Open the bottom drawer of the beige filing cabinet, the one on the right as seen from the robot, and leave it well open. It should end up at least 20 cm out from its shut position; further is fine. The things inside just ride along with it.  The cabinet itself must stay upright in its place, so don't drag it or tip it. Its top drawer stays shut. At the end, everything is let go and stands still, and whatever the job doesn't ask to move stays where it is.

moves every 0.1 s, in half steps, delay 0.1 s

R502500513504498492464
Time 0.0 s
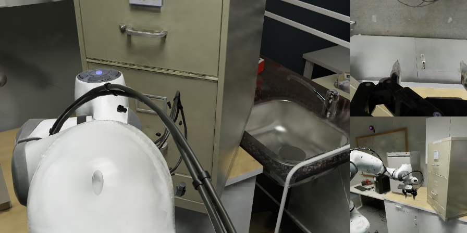C531 R464658398497599510412501453082e488561278

R503500527507496486465
R504498550515494471468
R504498572521494462476
R503496584524494456485
R503496592524494456493
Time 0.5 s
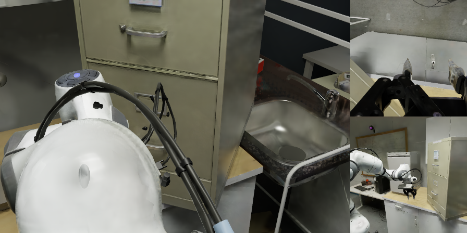C531 R465658404512598518416519450046e485561281

R506496597525494455500
R508494600525494455500
R511494600525494455500
R508494600526494456500
R506494601526494456500
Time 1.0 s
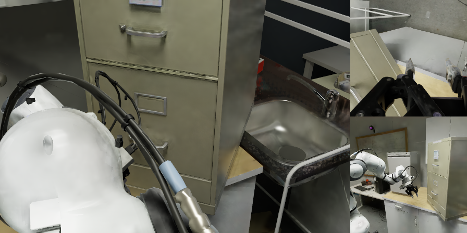C531 R466658419538586533429551450046e480562290

R506494601525494457500
R507492598525494457500
R510492596524496456500
R509490594524496453500
R506488594524496453500
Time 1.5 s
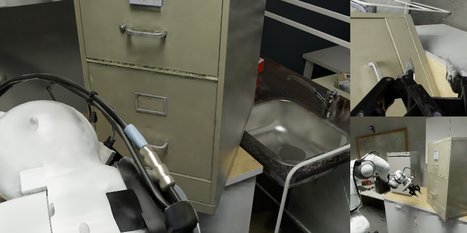C531 R467657434557567548450575456046e474564302

R504488593527496454500
R502488590526496456500
R500490569520498468500
R499490560517498472500
R500486555517498475500
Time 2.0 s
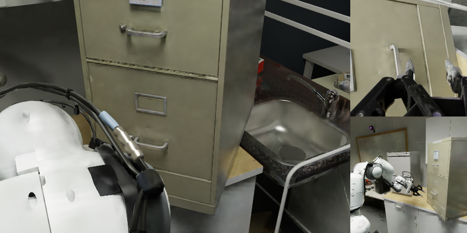C531 R468658447568545558472589464046e469569314

R502482551517498475500
R504486546515500478500
R502488537511500483500
R502490532510500486500
R503488529510500486500
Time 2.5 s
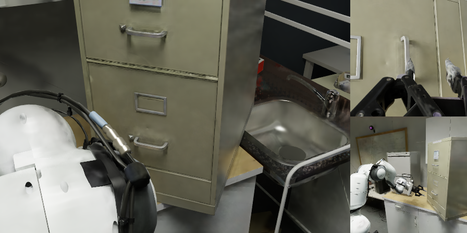C531 R468657454571533562484594469046e465573319

R504488528512500485500
R503488529512500485500
R503490527511500488500
R503490522509502492500
R501490516507502493500
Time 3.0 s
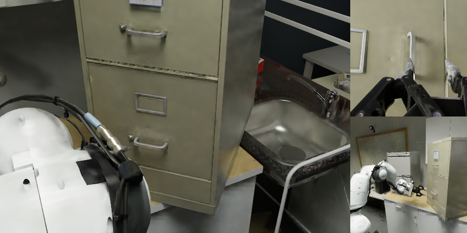C531 R468656457572526564490596472046e464575322

R502490513507502496500
R502490511507502496500
R503490508505502497500
R503490508505502497500
R502492506
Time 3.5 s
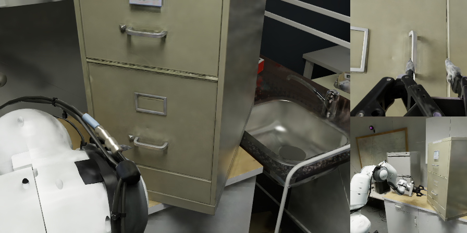C531 R468656458573524564492596474046e463576323

R501496504
hold
hold
hold
hold
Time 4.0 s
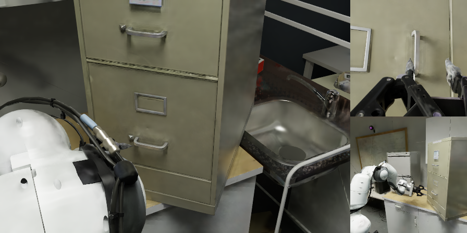C531 R468655459573522564492597475046e463576324

hold
R515496512
R528494525
R539494534
R540500539498500501500
R534506540
R522512533495498503500
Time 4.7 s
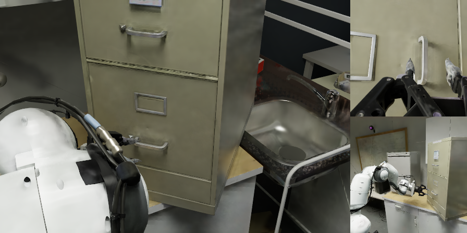C531 R475653462575520563493597478046e463577325

R515514531495496503500
R511514528495496503500
R510512527493496504500
R512512526493496504500
R510512522493494504500
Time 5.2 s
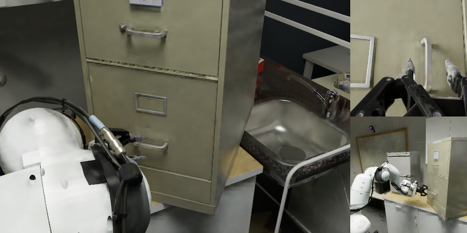C531 R478653465576520562493597478046e464579327

R511512521492494503500
R511514521492494503500
R508512519492494503500
R504512517492494503500
R500510514492494503500
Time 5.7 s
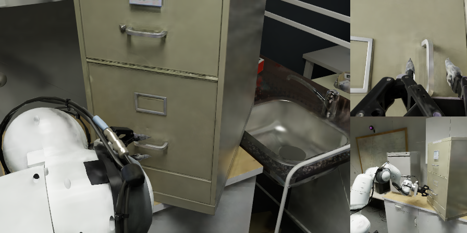C531 R480654467576520562492597478046e464579328

R499510513492494503500
R498510511494494502500
R501508509494496502500
R501506504
hold
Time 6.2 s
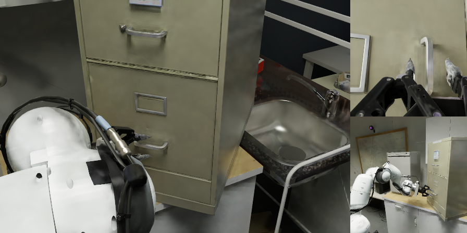C531 R480655469574522563492597476046e465579329

hold
R496500498
hold
hold
hold
